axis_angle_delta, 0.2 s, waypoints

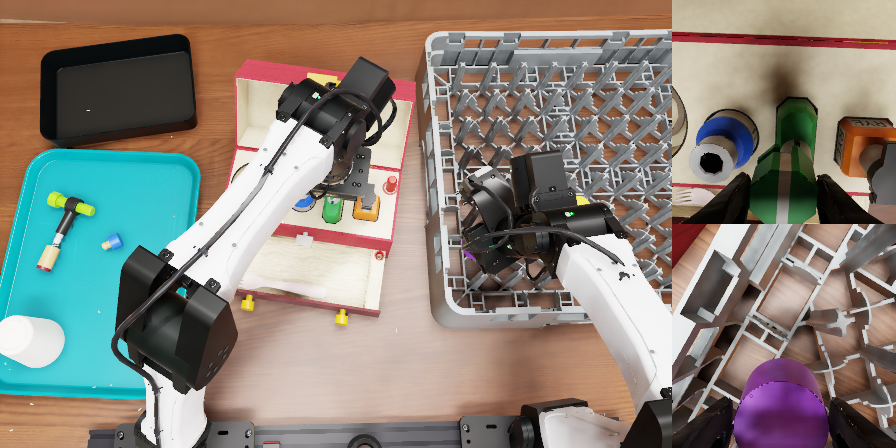R 288 -195 103, 29 17 -94, 49 -87 -1, 43. L 354 33 165, 15 0 -99, -14 -99 -2, 30. Camera 32 36 907, 33 -1 -94, -2 -100 1

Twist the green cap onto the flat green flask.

right position: 0.0 0.0 0.0; gripper: 3.8
left position: -0.2 -0.4 0.7; rotation: -0.66 -0.30 -0.69 1.6; gripper: 2.5
